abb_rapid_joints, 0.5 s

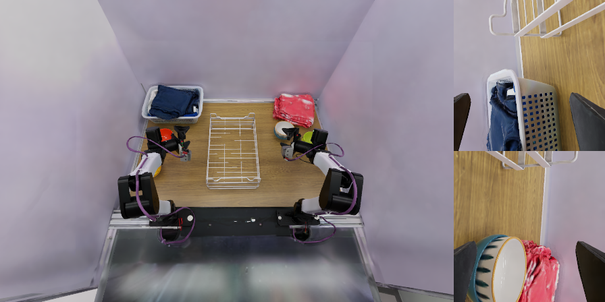R joints -13 81 40 -1 -60 -111, 370 -251 150, 55 77 -33, 44 8 90, 83. L joints 9 79 41 1 61 106, 370 230 167, 52 -80 -31, -41 8 -91, 83. Camera -165 49 952, 49 -1 -87, -1 -100 1
T_ROB_R: MoveAbsJ [-12.7,80.9,40.0,-1.4,-60.4,-110.5], vmax, fine, tool0;
T_ROB_R: g_MoveTo 83.0;
T_ROB_L: MoveAbsJ [8.8,79.3,40.8,1.3,60.6,106.1], vmax, fine, tool0;
T_ROB_L: g_MoveTo 82.8;

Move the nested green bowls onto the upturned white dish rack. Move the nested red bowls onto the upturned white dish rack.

T_ROB_R: MoveAbsJ [-20.4,77.0,52.6,-32.9,-44.1,-108.3], vmax, fine, tool0;
T_ROB_L: MoveAbsJ [14.0,78.4,54.8,-31.1,43.5,102.9], vmax, fine, tool0;
T_ROB_L: g_MoveTo 83.0;
